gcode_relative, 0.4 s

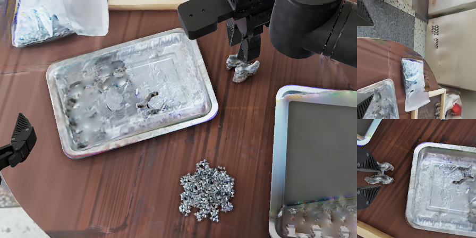R 513 -231 88, -1 -1 -100, 99 15 -1, 25. L 481 219 129, 79 -16 -59, -17 -98 3, 108. Camera 136 -10 945, 30 -8 -95, -26 -96 0

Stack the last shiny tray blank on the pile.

T1 G91 G1 X-20.6 Y104.5 Z-16.0 A0.1 B-0.2 C4.1 S25.5
